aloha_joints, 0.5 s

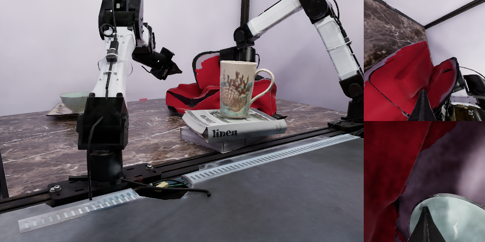R joints 29 118 87 -70 -23 -74, 278 -191 48, -34 28 -90, 94 18 -30, 0. L joints -33 137 114 -7 42 -49, 476 -35 151, 18 -91 -38, -26 -41 87, 0. Camera -552 563 269, 83 -49 -25, -51 -86 -1
[-0.570, 2.399, 1.988, -0.123, 0.734, -0.850, 0.00, 0.505, 2.066, 1.527, -1.226, -0.394, -1.290, 0.00]

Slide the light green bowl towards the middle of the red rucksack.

[-0.647, 2.600, 2.247, -0.133, 0.680, -0.886, 0.00, 0.505, 2.066, 1.527, -1.226, -0.394, -1.291, 0.00]
